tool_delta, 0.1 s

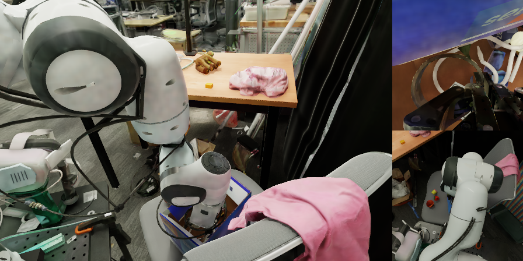R -21 710 458, -12 98 16, 89 4 45, 6. Camera 424, -4 57 82, 100 7 0

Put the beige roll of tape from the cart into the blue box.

R500506512497502502494
